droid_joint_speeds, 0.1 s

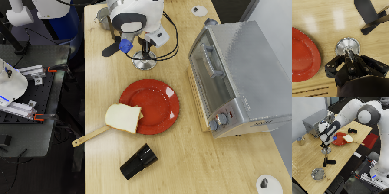R joints -3 32 16 -112 -4 141 15, 589 143 42, -7 9 -99, 3 100 9, 17. Camera 580 -418 747, 1 44 -90, 100 -2 0

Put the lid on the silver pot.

[0.02, 0.05, -0.01, 0.00, -0.01, 0.06, 0.01, 0.80]
